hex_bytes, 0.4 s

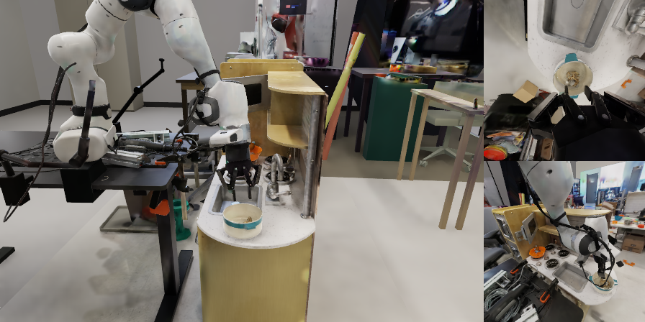R 1 450 891, 10 97 -21, 98 -5 21, 44. Camera 564, 0 35 94, 100 0 0

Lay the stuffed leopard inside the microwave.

7C28048578008008007EB
